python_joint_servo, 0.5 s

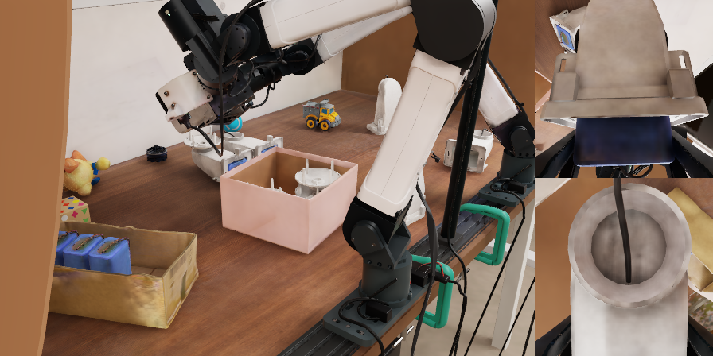R joints 36 128 98 10 -45 110, 423 195 216, 13 96 -24, -60 -11 -79, 63. L joints 12 74 54 -19 50 -87, 358 192 264, 66 -65 -39, 58 11 80, 57. Camera -289 807 480, 61 -69 -40, -75 -66 -1
right.servo_j([0.623, 2.243, 1.713, 0.168, -0.794, 1.922])
right.gripper.move(0.063)
left.servo_j([0.211, 1.283, 0.949, -0.332, 0.880, -1.523])
left.gripper.move(0.057)

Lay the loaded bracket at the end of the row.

right.gripper.move(0.021)
left.servo_j([0.210, 1.282, 0.941, -0.317, 0.872, -1.536])
left.gripper.move(0.070)
